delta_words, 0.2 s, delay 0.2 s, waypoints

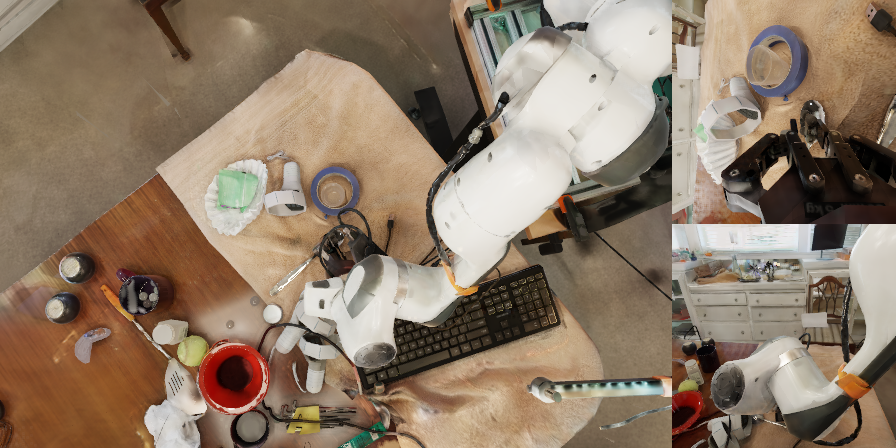R -11 1111 83, -23 78 58, 63 57 -53, 28. Camera 1152, 0 99 11, 100 0 0

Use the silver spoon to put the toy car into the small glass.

R right 1 up 1 away 1 tipaway 0 close 1
